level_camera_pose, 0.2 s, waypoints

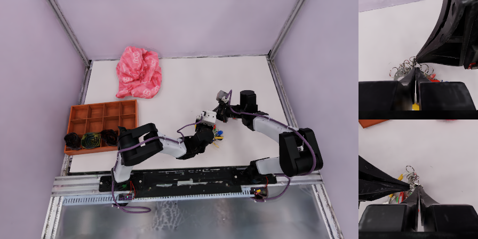R 150 841 472, -89 35 29, 31 1 95, 3. L 132 846 447, 30 16 94, 95 0 -30, 2. Camera 947, 0 89 47, 100 0 0
R538710368411535529531501595003 L533711362530516594595500470002

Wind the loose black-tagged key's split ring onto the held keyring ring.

R539710367410535527529502596000 L533712362527515595596508471000
